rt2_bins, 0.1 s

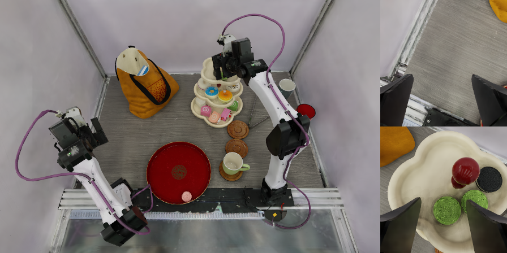R 489 -114 291, 75 37 -55, 44 -90 0, 64. L 178 418 248, 69 33 -65, 43 -90 -1, 86. Camera -185 -6 963, 50 4 -86, 1 -100 -4

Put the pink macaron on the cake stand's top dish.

0 128 128 129 128 128 128 65 128 128 128 128 128 128 1
